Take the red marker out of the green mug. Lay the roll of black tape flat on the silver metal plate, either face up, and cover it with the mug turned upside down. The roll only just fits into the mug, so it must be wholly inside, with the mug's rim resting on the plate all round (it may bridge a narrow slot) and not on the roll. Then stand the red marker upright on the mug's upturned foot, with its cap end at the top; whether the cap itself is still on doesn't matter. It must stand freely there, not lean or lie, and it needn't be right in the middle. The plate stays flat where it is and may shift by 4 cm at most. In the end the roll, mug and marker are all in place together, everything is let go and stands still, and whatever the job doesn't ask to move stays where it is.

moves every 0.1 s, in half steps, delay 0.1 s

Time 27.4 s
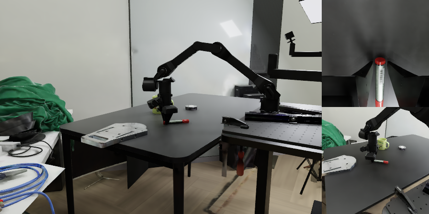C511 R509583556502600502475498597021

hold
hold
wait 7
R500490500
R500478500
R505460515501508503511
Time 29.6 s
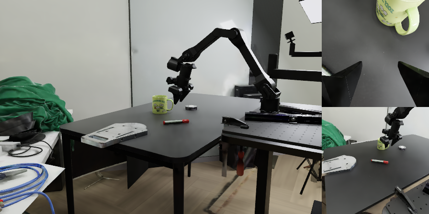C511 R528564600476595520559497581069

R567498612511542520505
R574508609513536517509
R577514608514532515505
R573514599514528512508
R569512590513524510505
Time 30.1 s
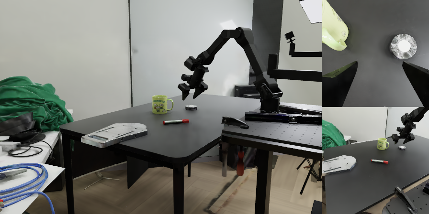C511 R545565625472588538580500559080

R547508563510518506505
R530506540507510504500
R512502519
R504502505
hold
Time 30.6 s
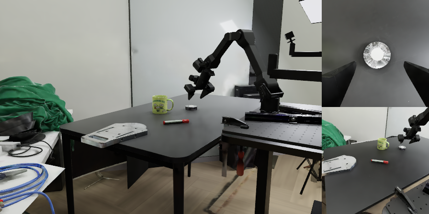C511 R554567637473584547587500550084

hold
hold
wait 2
R496512502
R495520509
R487538518
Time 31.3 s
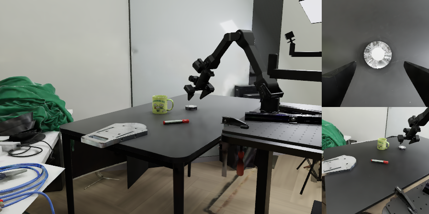C511 R553569637473584546586500550084

R483552525
R483554525
R484546523
R487530518501500498496
R490520513
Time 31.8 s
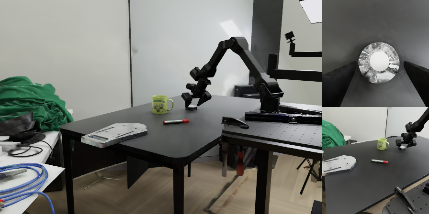C511 R550580642473585546586500550084

R496508507500500500490
R499502502500500500490
R500498500500500500495
R499498502500500500490
R499498502500500500495
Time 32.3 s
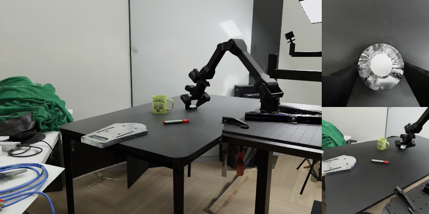C511 R549582643474585546586500551070

R499498502502500501490
R500500500500500500490
R500500500500500500495
R499498502500500500490
R500500500500500500495
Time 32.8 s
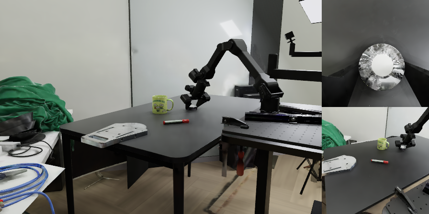C511 R549582643474585546586500551068

R500500500500500500495
R500494500500500500495
R500488500500500500505
R500464500
R500444500
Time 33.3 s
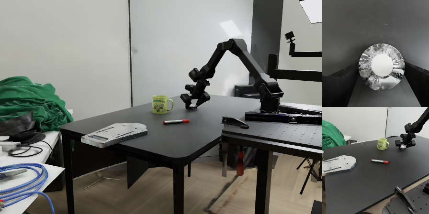C511 R549580643474585546586500551068

R500446500
R500460500
R501482498
R500494500
hold
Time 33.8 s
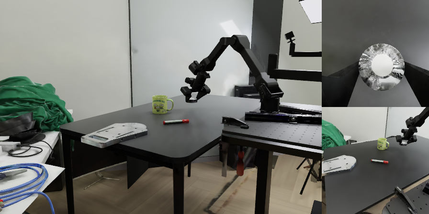C511 R549571643474585546586500551068

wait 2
R495496485500498500500
R492492470500496500500
R480484438500488500500
R472476412500482500500
R458474391499478502500
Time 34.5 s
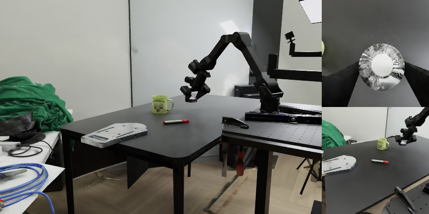C511 R546568632471585544583499556068

R449474383501476503500
R436482385502474501500
R426488391500472500500
R415494394500470500500
R412496397500470500500
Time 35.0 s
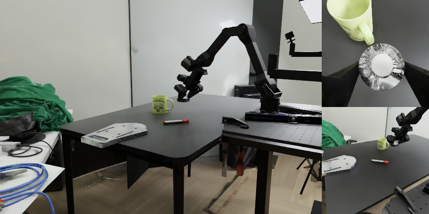C511 R529563604460584536567500574068

R412500397500470500500
R412498397500470500500
R412498397500470500500
R412498399500470500500
R411498398500470500500
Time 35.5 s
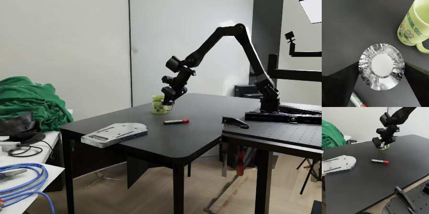C511 R506563578452584524545500589068

R412498397500470500500
R415502394500472500500
R416504392500472500500
R419508392500474500500
R421510393502476501500
